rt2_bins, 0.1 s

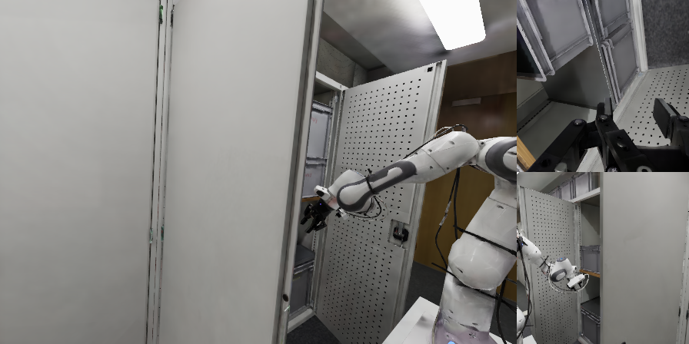R 516 186 511, 51 22 -83, -85 23 -47, 46. Camera -48 903 832, 80 -59 -9, -58 -81 9

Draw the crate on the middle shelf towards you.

0 145 115 123 123 126 129 121
